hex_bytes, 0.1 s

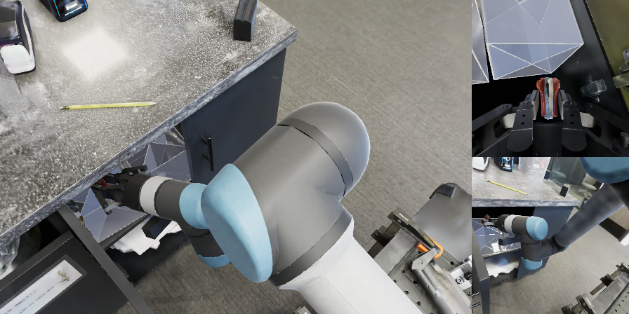R -281 854 433, -80 46 39, -53 -23 -82, 26. Camera 714, 0 86 50, 100 0 0

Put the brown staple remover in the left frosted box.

8008008008067FB7FBFFF
